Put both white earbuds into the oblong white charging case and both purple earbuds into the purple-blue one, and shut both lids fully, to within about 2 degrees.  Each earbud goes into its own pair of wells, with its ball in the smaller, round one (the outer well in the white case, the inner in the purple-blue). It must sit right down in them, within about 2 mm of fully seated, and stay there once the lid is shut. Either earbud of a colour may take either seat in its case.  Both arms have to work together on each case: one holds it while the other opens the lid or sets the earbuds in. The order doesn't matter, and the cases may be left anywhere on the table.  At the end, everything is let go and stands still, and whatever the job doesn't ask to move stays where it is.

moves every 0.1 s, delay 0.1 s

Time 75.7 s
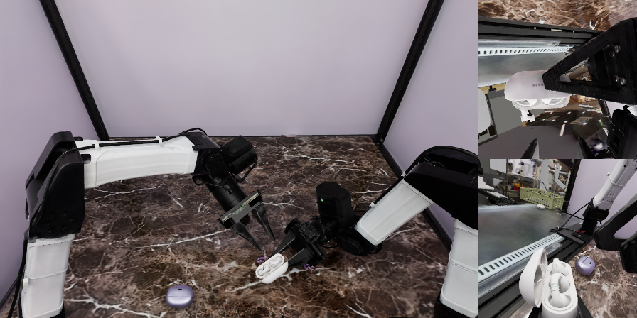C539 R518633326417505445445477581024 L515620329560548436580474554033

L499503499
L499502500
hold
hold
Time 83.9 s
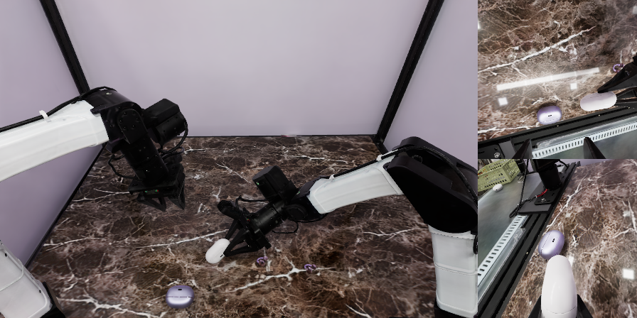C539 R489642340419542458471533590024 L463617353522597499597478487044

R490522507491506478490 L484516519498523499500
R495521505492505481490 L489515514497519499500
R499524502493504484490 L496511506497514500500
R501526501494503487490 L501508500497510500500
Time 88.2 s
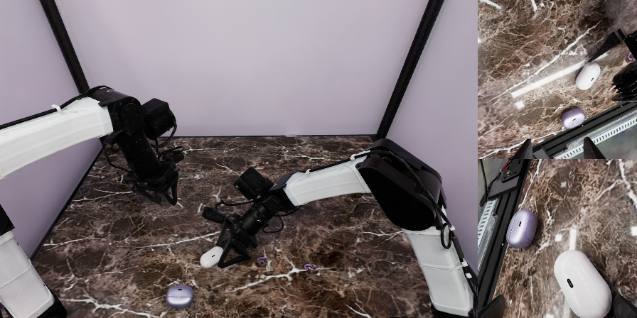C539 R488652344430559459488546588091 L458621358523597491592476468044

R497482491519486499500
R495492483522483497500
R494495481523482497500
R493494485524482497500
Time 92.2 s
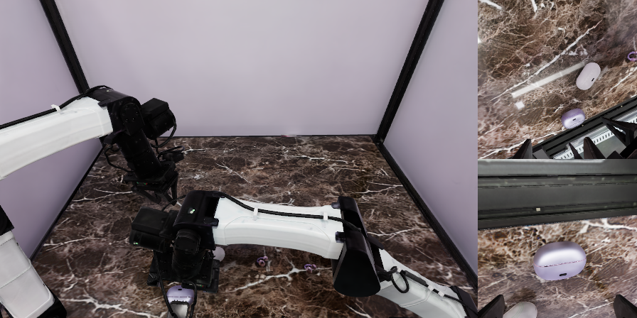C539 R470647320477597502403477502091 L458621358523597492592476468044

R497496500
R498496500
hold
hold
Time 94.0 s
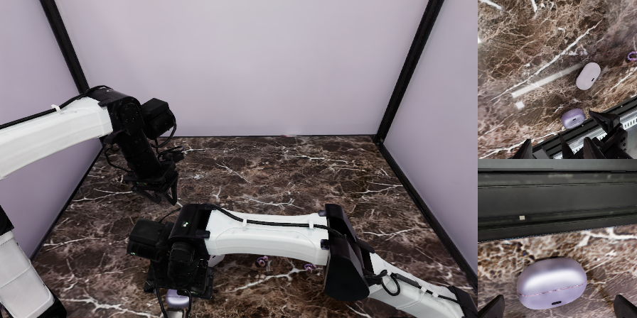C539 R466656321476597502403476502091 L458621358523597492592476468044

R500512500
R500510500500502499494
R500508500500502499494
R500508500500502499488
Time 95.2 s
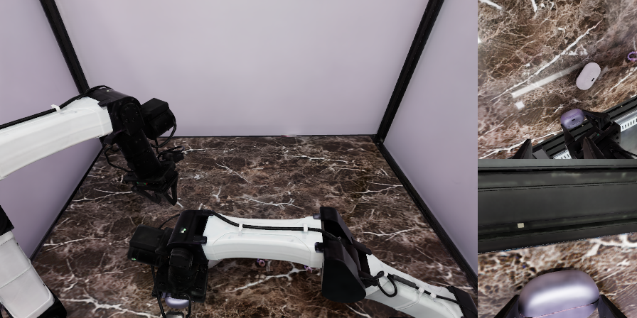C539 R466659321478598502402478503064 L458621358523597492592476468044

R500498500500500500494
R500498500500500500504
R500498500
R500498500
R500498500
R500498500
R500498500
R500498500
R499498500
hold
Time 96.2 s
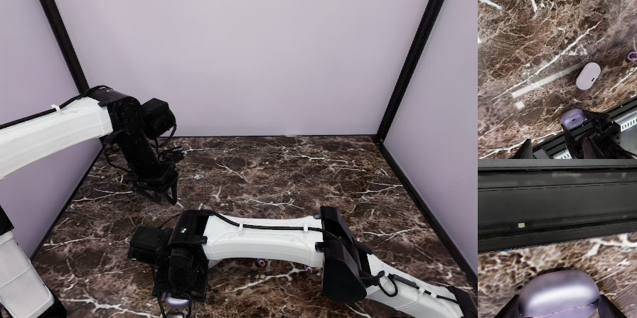C539 R466659321478598502402478503064 L458621358523597492592476468044

hold
R501502500
R502503500
R501502500
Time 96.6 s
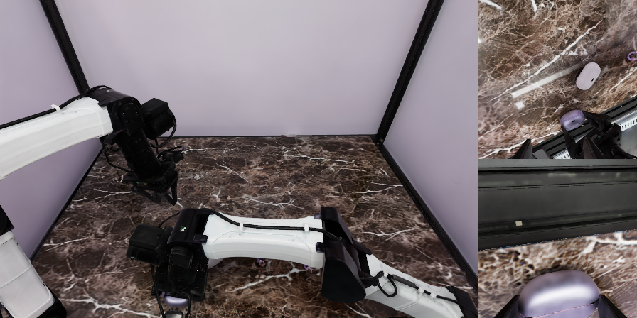C539 R466658321478597502403478503064 L458621358523597492592476468044

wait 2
R505490500500500505500
R509478500501500509500
R500500500500500500500
R500500500
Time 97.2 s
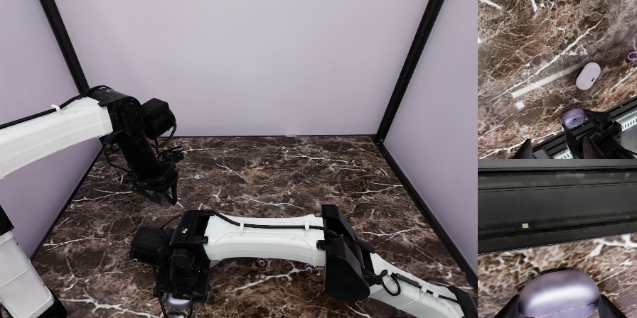C539 R468659320478598502402478503064 L458621358523597492592476468044

R490507501
R501514500
R503507499
R502503500
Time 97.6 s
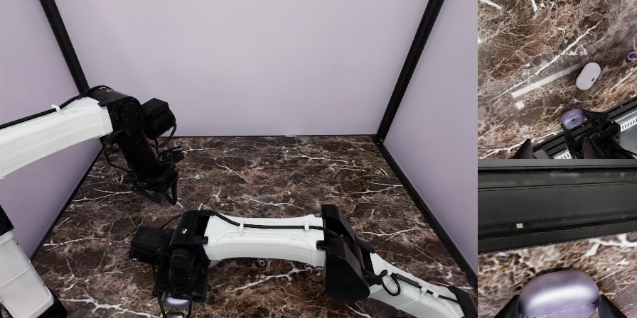C539 R466659321477597503403477503064 L458621358523597492592476468044

R502504500
R501499500
R500495500500500500500
R500491500500500501500
R499487500500500503500
R505483500
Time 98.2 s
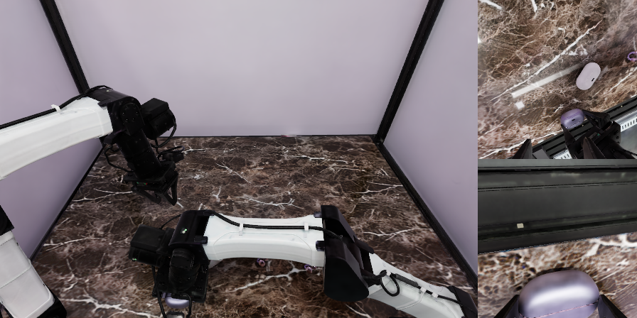C539 R466659321477597503403477503064 L458621358523597492592476468044

R510480500
R519478500
R522477501
R526479502501500503500
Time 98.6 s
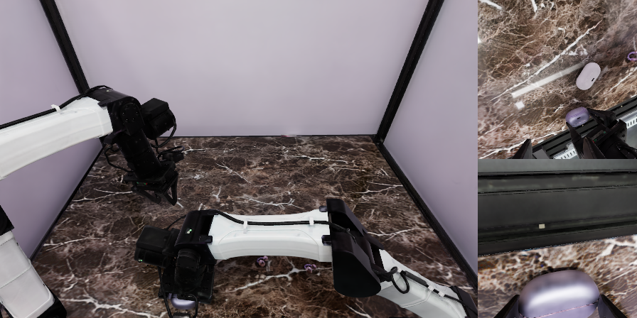C539 R471659320480598502402480503064 L458621358523597492592476468044

R526481503501500504500
R515481505501500506500
R513483507501500506500
R510486508501500506500
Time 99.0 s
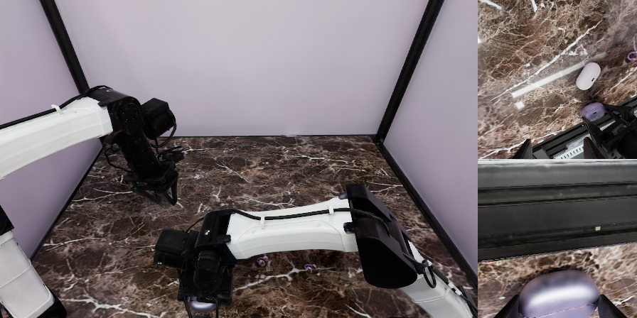C539 R481658318483598502402483503064 L458621358523597492592476468044

R513488508501500505500
R510486507501500505500
R507489507501500505500
R505492508501499505500
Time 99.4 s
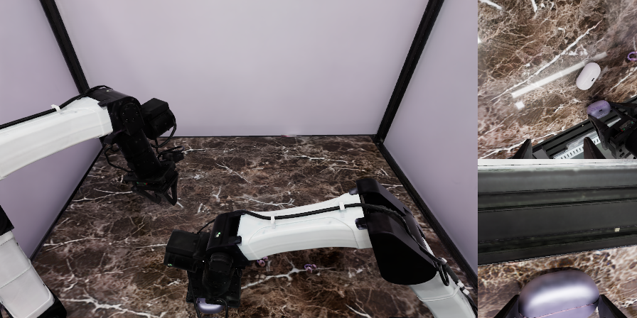C539 R485659318482598502402482503064 L458621358523597492592476468044

R505494508501499504500
R505497508
R505499508
R505502508
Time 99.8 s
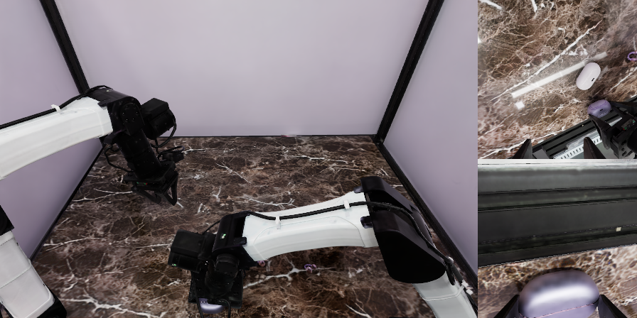C539 R485659318479598502402479503064 L458621358523597492592476468044

R505504508
R504504507
R505504508
R505504507
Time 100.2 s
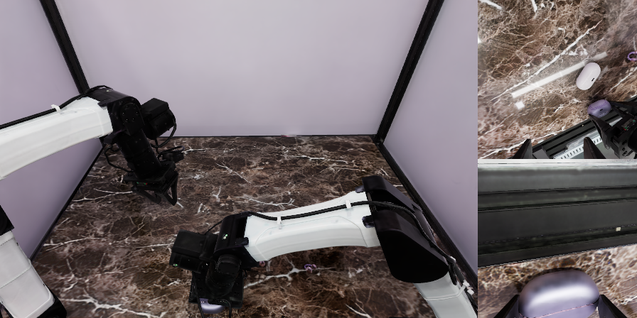C539 R485659318478598502402478503064 L458621358523597492592476468044

R505504508
R505504508
R505504508
R504503507
R504503507
R504503506
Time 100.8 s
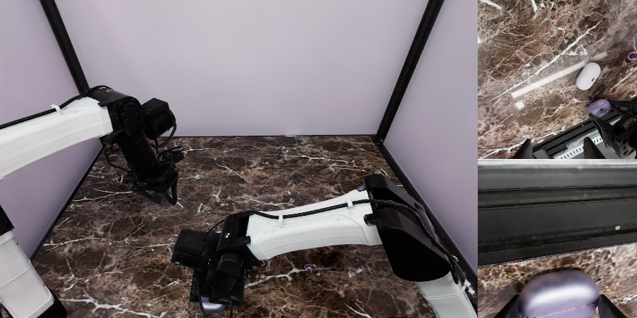C539 R485659318477597501403477502064 L458621358523597492592476468044

R504504505
R504503503
R504504503
R504503503
R504503503
R504503503
R504504503
R504503503
R504503503
R504503503
R504503503
R504503503501501498528
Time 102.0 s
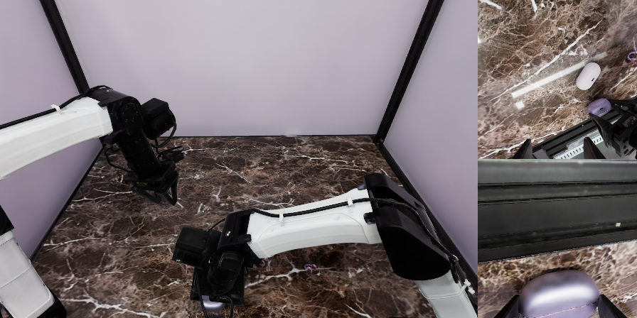C539 R485659319476597501403476502064 L458621358523597492592476468044

R504503503501501498528
R502501501500501499520
R501501498
R501501498
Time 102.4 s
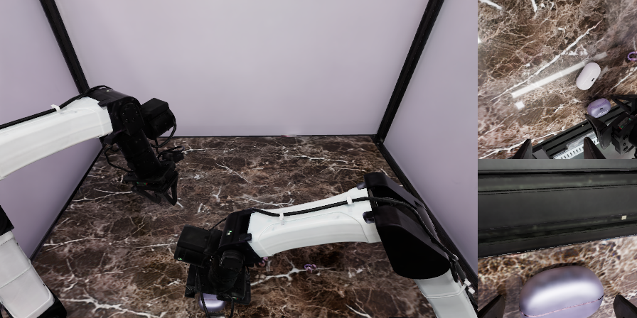C539 R486660320476597502403476503091 L458621358523597492592476468044

R501501497
R501501498
R501501498
R504487497
R507474497
R506468500494500496500
R499460502487500496500
R490457506481500496500
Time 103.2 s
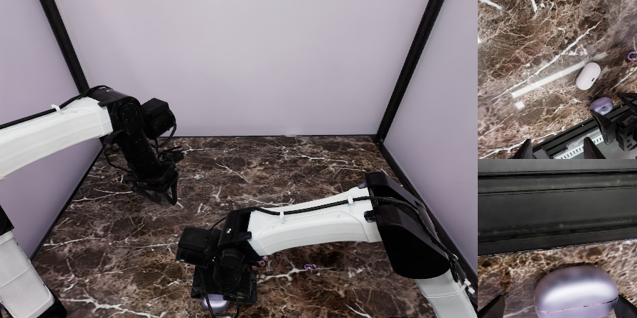C539 R490656322485599501401485504091 L458621358523597492592476468044

R491467504477500494500
R500482494480498493500
R506490484484497495500
R507489479489496498500
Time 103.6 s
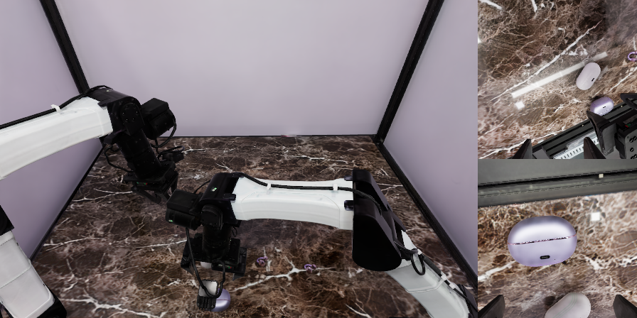C539 R488652328492599489401493510091 L458621358523597492592476468044

R498484480492496503500
R492484484494497505500
R489484486495497507500
R489484488496498507500
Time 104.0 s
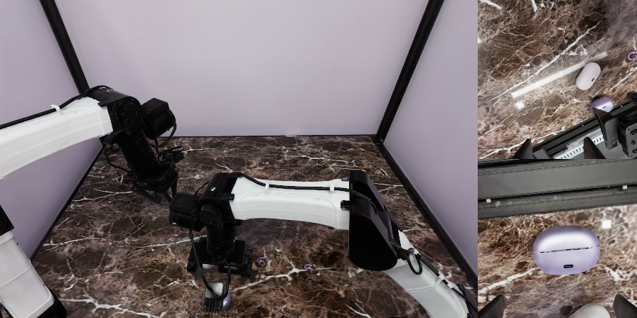C539 R490651326495599484400496509091 L458621358523597492592476468044

R490487490498498506500
R492488495499499505500
R493489499501500505500
R495490503501500504500
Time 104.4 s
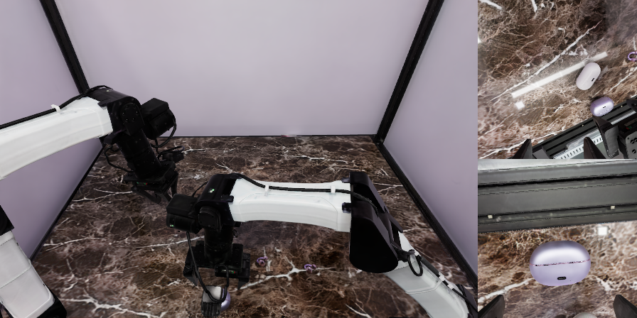C539 R488650323493598480400494507091 L458621358523597492592476468044

R497493504502501503500
R499495503
R499497503
R501501502
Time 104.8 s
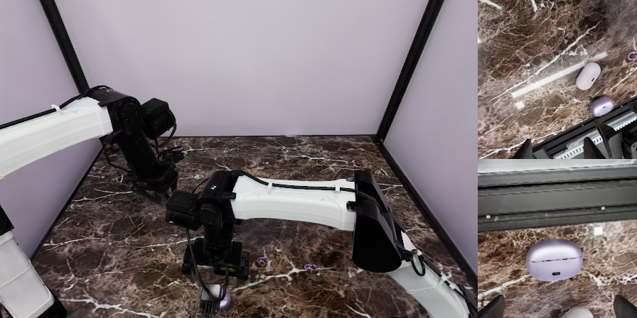C539 R487647323490598481401491507091 L458621358523597492592476468044

R503505502
R504507502
R504506501
R503505501
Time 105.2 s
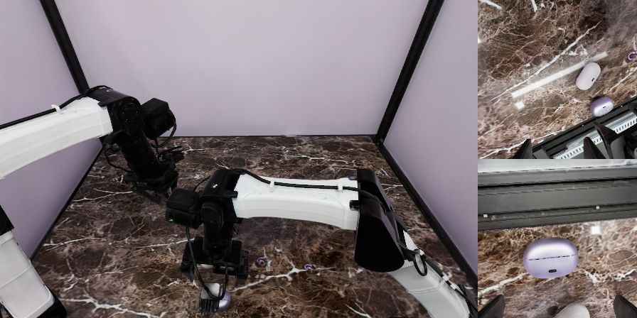C539 R487647323489598481401490507091 L458621358523597492592476468044

R502504502
R502503502
R502503501
R502503501
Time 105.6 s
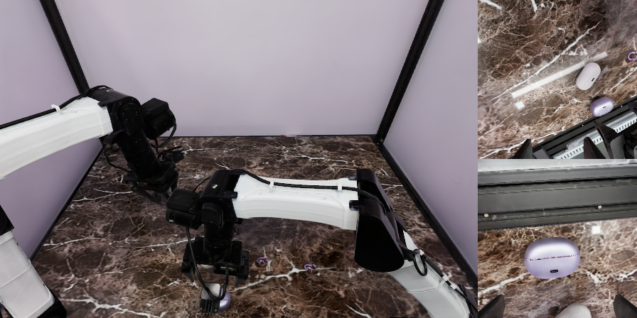C539 R487647323489598482401490507091 L458621358523597492592476468044

R502503501
R501503500
R501502500
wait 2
R500512496497497496500
R501520493496495494500
R501525491495494492500
R502527489495494492500
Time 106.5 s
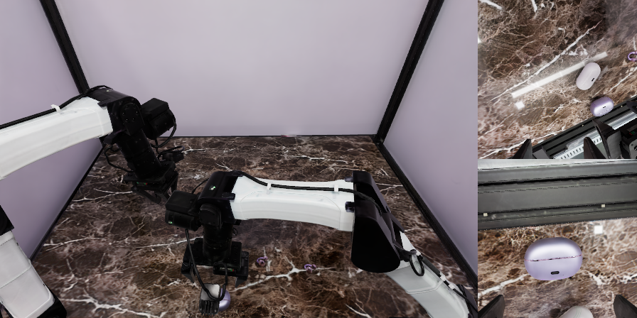C539 R487650323492598481400493507091 L458621358523597492592476468044

R502522488495494494500
R501516488496494496500
R499511487496495498500
R498511487496495499500
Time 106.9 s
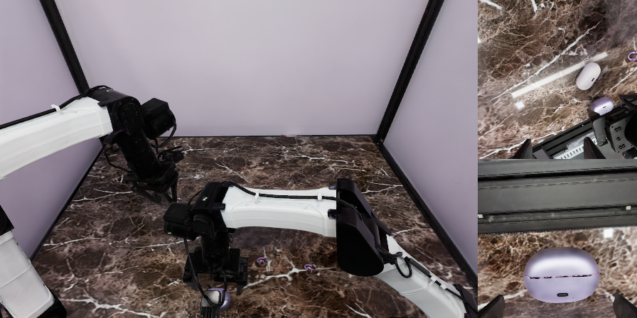C539 R488657323499598479400500505091 L458621358523597492592476468044

R498511487496495499500
R498513487496496499500
R498516487496496499500
R498516488496496499500
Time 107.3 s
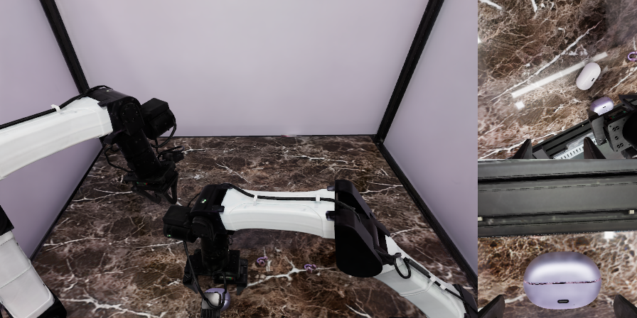C539 R488657322499598479400500504091 L458621358523597492592476468044

R499515488496496499500
R499513489497496499500
R499512489497496499494
R499510489497496499494
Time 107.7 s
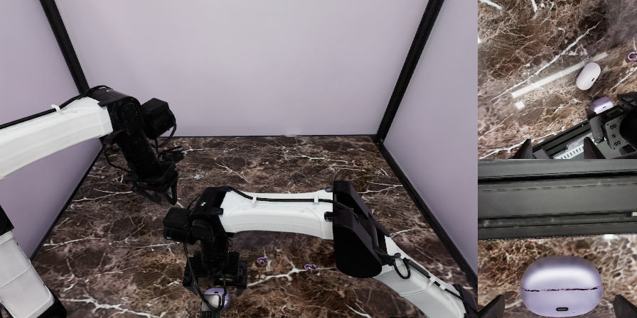C539 R488659322499598479400500504089 L458621358523597492592476468044

R499510489497497499488
R500509491497497499488
R500506494497498500488
R500502497498499500488
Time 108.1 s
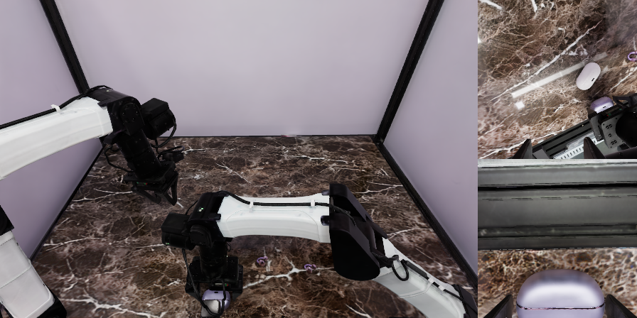C539 R487661319500597477400501501073 L458621358523597492592476468044

R500500500499500500488
R500499501500500500488
R500499501500500500488
R500499501500500500494
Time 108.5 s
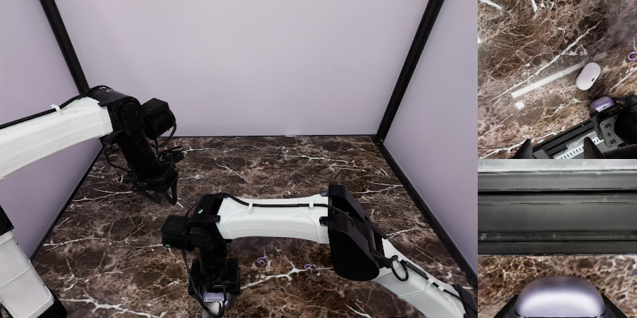C539 R488661319500597476400500501065 L458621358523597492592476468044

R500499501500501500494
R500499501500501500494
R500499501500501500504
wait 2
R499494501500501501500
R498489501501500502500
R498476503501504503500
R498463505502507504500
R495461510503514508500
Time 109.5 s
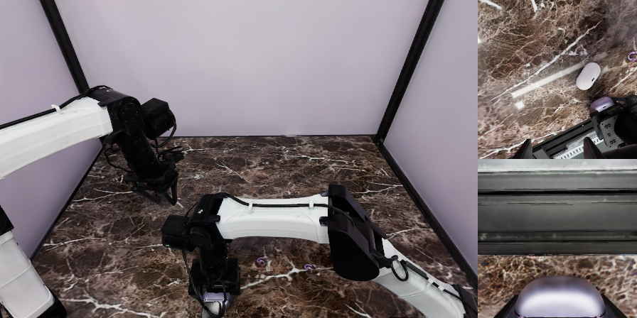C539 R488661319500597476400501501065 L458621358523597492592476468044

R492460514505520512500
R490462518506524516500
R485466520506526519500
R480471524506527521500
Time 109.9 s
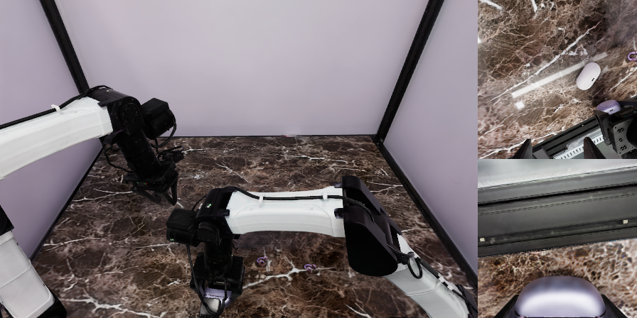C539 R489655319492597478402495518065 L458621358523597492592476468044

R478475525506528522500
R477475525506528523500
R476472526505528524500
R474468528505528525500
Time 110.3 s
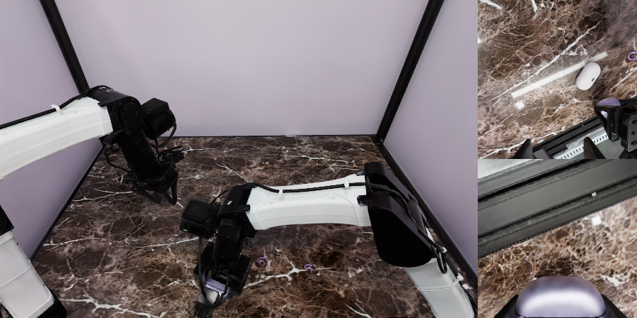C539 R488655323476596484410484540065 L458621358523597492592476468044

R473466529504528526500
R474467528503527526500
R475467528502527526500
R475466528502527527500
